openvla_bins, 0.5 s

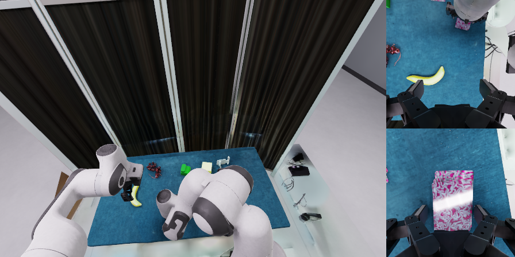R -126 553 998, 3 73 69, -22 68 -70, 72. L -298 309 828, 4 71 70, 3 70 -71, 85. Camera 1108, -4 -70 -71

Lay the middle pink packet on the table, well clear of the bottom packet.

128 128 128 128 127 127 111 128 128 128 128 128 128 255
